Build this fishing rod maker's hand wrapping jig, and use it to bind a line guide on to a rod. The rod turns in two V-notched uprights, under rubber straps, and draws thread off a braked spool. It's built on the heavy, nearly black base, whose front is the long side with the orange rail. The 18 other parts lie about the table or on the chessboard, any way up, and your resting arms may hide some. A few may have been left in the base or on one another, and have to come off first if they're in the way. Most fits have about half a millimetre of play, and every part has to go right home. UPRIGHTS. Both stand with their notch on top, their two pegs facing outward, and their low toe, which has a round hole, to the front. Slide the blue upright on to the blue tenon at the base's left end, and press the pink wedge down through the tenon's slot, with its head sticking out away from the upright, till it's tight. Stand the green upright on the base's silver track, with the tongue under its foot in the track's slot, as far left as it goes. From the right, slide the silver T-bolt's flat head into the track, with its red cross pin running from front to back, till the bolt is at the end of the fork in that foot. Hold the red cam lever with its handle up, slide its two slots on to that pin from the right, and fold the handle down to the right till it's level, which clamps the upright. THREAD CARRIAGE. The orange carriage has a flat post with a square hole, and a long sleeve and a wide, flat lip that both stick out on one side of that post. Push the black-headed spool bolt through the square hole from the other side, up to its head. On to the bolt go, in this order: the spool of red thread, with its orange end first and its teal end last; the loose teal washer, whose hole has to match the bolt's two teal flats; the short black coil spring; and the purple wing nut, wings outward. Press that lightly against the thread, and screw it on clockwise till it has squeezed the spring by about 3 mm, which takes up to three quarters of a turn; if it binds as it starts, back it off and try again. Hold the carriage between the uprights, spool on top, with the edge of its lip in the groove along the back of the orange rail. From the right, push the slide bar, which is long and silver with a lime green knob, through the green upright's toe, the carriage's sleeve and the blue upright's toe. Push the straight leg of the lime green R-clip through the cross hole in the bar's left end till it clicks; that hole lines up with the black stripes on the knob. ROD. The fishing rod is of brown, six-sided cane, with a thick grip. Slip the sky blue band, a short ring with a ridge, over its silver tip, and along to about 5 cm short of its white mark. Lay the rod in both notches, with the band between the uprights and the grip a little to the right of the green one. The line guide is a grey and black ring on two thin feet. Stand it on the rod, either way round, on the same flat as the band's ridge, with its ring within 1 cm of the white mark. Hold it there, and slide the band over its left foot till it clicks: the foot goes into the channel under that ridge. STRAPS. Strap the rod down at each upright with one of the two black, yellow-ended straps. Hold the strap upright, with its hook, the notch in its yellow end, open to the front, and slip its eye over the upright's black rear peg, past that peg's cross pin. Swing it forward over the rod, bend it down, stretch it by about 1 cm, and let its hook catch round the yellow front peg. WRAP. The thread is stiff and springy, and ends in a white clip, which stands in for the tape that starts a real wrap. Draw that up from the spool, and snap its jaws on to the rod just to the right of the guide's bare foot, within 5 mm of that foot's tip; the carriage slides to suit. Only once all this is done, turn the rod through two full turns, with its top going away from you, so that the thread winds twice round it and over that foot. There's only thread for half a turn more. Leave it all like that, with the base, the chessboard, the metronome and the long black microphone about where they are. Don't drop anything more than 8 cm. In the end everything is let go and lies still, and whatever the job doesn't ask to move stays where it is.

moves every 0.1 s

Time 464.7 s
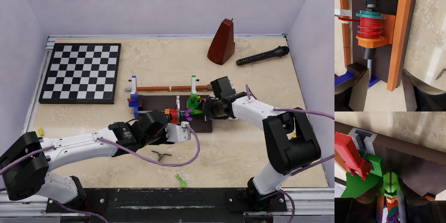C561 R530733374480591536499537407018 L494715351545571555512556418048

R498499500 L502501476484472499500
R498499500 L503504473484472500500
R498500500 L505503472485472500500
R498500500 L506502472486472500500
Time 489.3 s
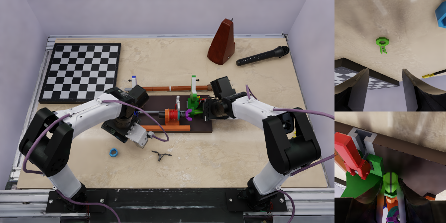C561 R530733374480591536499536407018 L448725356477596512450499414049

R498499500 L502499502
R498500500 L501499502
R498500500 L501499502
R498500500
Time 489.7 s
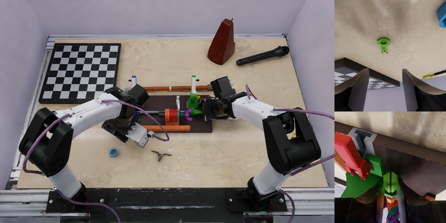C561 R530733374480591536499536407018 L449725357477597512450499414049

R498500500
R498499500
R498500500
R498500500 L498510501
R498499500 L496519502
R498500500 L496520502
R498500500 L495527499
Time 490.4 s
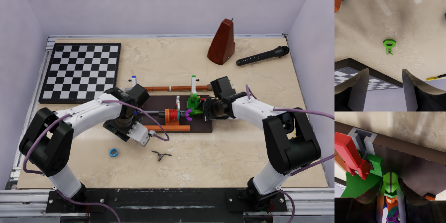C561 R530733374480591536499536407018 L450726358479597515449502414049

R498500500 L492529497497500503500
R498499500 L491530497497500503500
R498500500 L491527497497499503500
R498500500 L491522497498499502500
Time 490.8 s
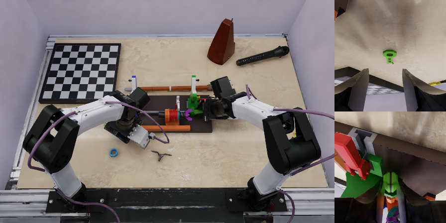C561 R530733374480591536499536407018 L450731359479597515448502415049

R498500500 L491520496498499502500
R498499500 L490520495497499502500
R498500500 L489521495497499503500
R498499500 L489522495497499503500
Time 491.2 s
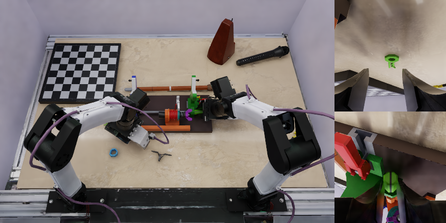C561 R530733374480591536499536407018 L450733359480597516448503415049

R498499500 L489521494497499503500
R498499500 L490518494497499503500
R498499500 L490514494497498503500
R498500500 L490513494497498503500
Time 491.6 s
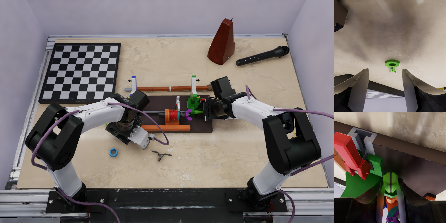C561 R530733374480591536499536407018 L450735360480597516448503415049

R498500500 L489512493497498503500
R498500500 L490512493497498503500
R498500500 L491511493497499503500
R498500500 L494507496498499502500
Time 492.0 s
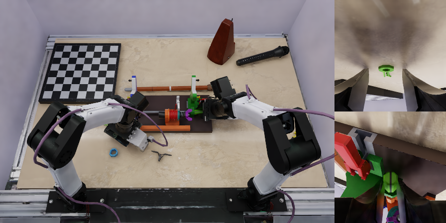C561 R530733374480591536499536407018 L448738358478597513448500414049

R498500500 L497502498
R498499500
R498500500
R498500500
R498500500
R498499500
R498500500 L500500500500500500461
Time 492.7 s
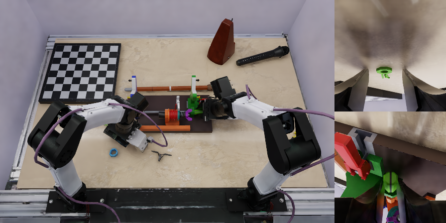C561 R530733374480591536499536407018 L447738358477597512449499414049

R498500500 L500499500500500500461
R498500500 L500499500500500500472
R498500500 L500499500500500500489
R498500500 L500499500500500500489
R498500500 L500499500500500500489
R498499500 L500492500
R498500500 L500484500
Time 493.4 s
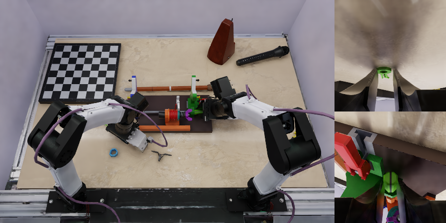C561 R530733374480591536499536407018 L447738358477597512449498414021

R498500500 L500477500
R498500500 L501470502
R498500500 L503472504
R498499500 L504479505
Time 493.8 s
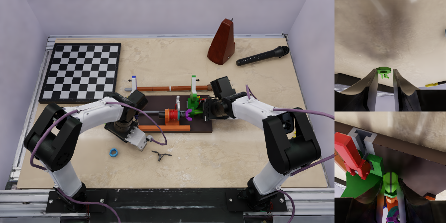C561 R530733374480591536499536407018 L447734357476597511449498414021

R498499500 L502486503
R498499500 L502490502
R498500500 L503490504
R498499500 L504490505
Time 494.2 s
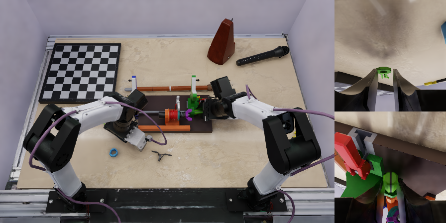C561 R530733374480591536499536407018 L447733357476596511449497414021

R498500500 L504491505
R498500500 L502493503
R498499500 L501496501
R498500500
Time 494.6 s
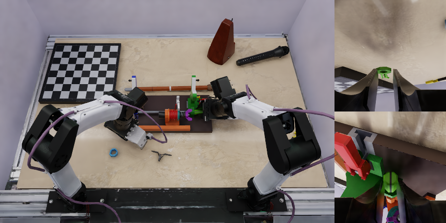C561 R530733374480591536499536407018 L447731358477597512449499414021

R498499500
R498499500
R498500500
R498499500 L503496501500499491490
R498499500 L505492501499499483490
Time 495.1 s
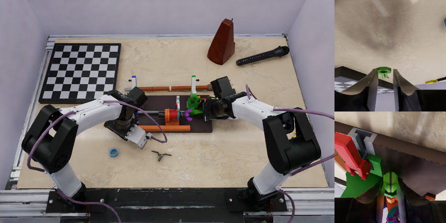C561 R530733374480591536499536407018 L447731358477597512449499414021

R498500500 L508489502498499476490
R498500500 L512489502498500472490
R498499500 L517495501497502471490
R498499500 L521499500496503470490
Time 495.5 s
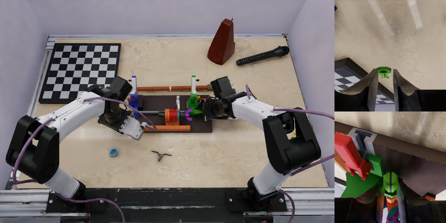C561 R530733374480591536499536407018 L447725359500599512455510411021

R498500500 L522501499496504470490
R498500500 L524501499496504469490
R498500500 L525500498497504468490
R498499500 L526499499497504468490
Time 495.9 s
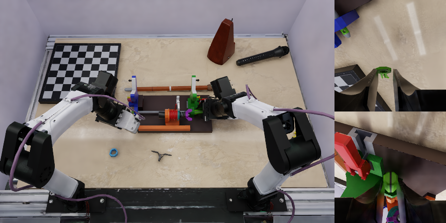C561 R530733374480591536499536407018 L451722361529595509462520410021

R498500500 L527497499498504467490
R498500500 L528495500498504467490
R498500500 L529493499499503466490
R498500500 L529490499499503466490
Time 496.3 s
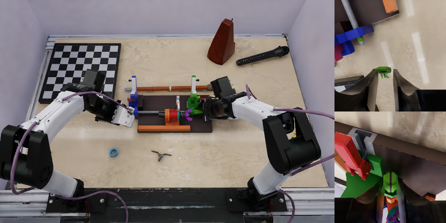C561 R530733374480591536499536407018 L455720361553584508470528409021

R498499500 L528488499499503465490
R498499500 L528486500499503465490
R498500500 L527487500499503465490
R498500500 L526487499499503465490
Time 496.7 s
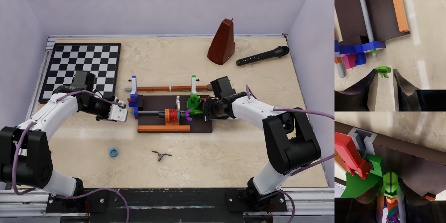C561 R530733374480591536499536407018 L460716363574567509480534408021

R498500500 L524490500499503464490
R498500500 L522492500498502464490
R498500500 L518495499498502472490
R498500500 L517499500497503472490
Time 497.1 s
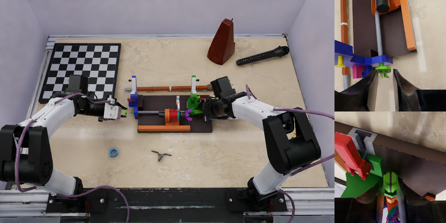C561 R530733374480591536499536407018 L463715364587548510490538408021

R498500500 L515500501498503471490
R498500500 L512503500497502475490
R498499500 L509503497498502482490
R498500500 L508496498500503488490
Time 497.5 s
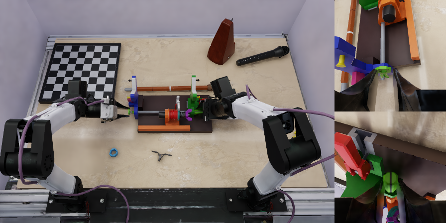C561 R530733374480591536499536407018 L465715365595531511498538407021

R498500500 L507496497500504491490
R498500500 L505500494499504493490
R498499500 L504501493498503494490
R498499500 L503503494498503495490
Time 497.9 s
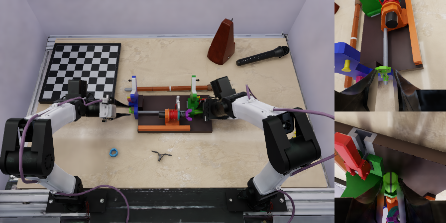C561 R530733374480591536499536407018 L466714365596526509498539408021

R498500500 L502503495498502497490
R498499500 L501503497
R498500500 L500502498
R498500500
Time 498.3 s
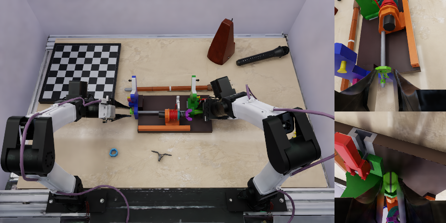C561 R530733374480591536499536407018 L467714364597524507498537407021

R498500500
R498500500
R498500500
R498500500
R498500500 L499504501
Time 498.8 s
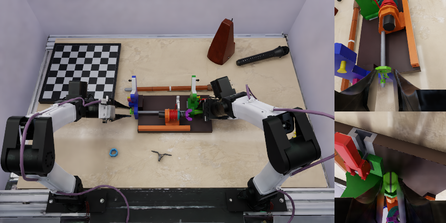C561 R530733374480591536499536407018 L467714364597524507498537407021

R498500500 L499506502
R498500500 L499506503500499501490
R498499500 L499507504
R498499500 L499507505
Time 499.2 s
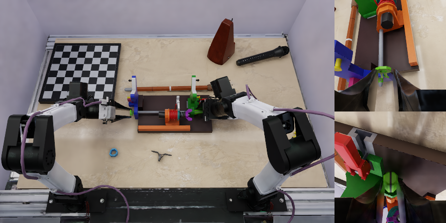C561 R530733374480591536499536407018 L466716364597524507498536407021

R498500500 L499505506
R498500500 L499504506
R498500500 L499501505
R498500500 L499500505
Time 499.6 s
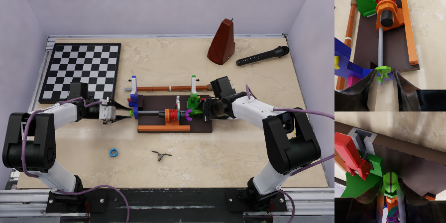C561 R530733374480591536499536407018 L466717364597524507498536407021

R498500500 L499500504
R498500500 L499500504
R498500500 L499500504
R498500500 L499501503
R498500500 L499501502
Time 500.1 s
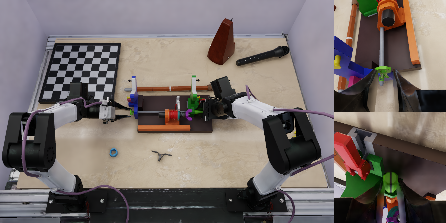C561 R530733374480591536499536407018 L466717365597524508498537407021

R498500500 L500500502
R498500500
R498499500
R498500500
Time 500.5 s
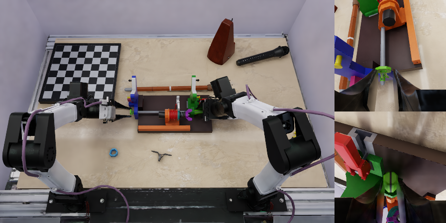C561 R530733374480591536499536407018 L466717365597524508498538407021

R498499500
R498500500 L501502501499499501490
R498500500 L502503502498499501490
R498500500 L502502501
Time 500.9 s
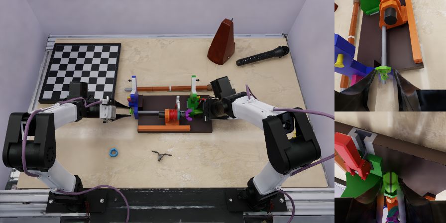C561 R530733374480591536499536407018 L466717366597525509499538408021

R498500500 L502502499
R498500500 L502502498
R498500500 L502502498
R498499500 L503502498
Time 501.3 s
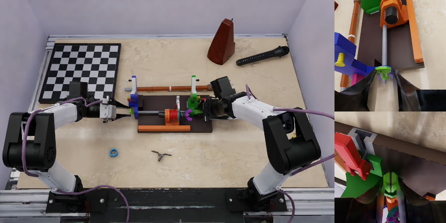C561 R530733374480591536499536407018 L466717366596525509499537407021

R498499500 L502502498
R498500500 L501502498
R498500500 L501501498
R498500500 L501501498
R498500500 L501501498
R498500500 L501501498
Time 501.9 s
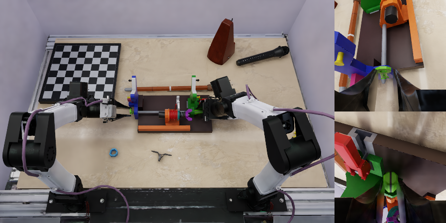C561 R530733374480591536499536407018 L466718366596525509500536407021

R498500500
R498500500
R498500500
R498500500
R498499500
R498500500 L501502501
R498500500 L501504501499501499490
R498500500 L501504501
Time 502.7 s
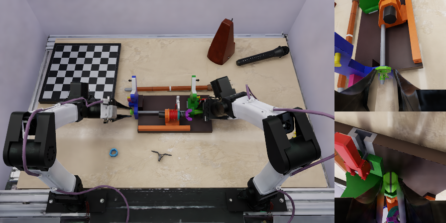C561 R530733374480591536499536407018 L466719366596525509499536407021

R498500500 L500502501
R498499500
R498499500
R498500500
R498499500
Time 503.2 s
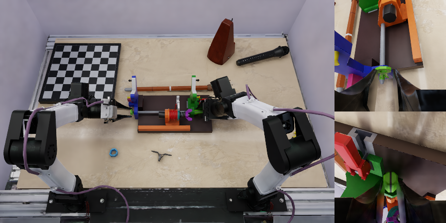C561 R530733374480591536499536407018 L466719366596525509499536407021

R498500500
R498500500 L500498500
R498500500 L500498500
R498500500 L500497500
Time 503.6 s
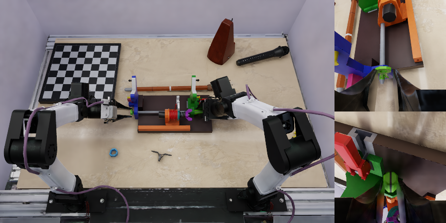C561 R530733374480591536499536407018 L466719366596525509499536407021

R498499500 L500497500
R498499500 L501497500
R498500500 L501498500
R498500500 L501498499
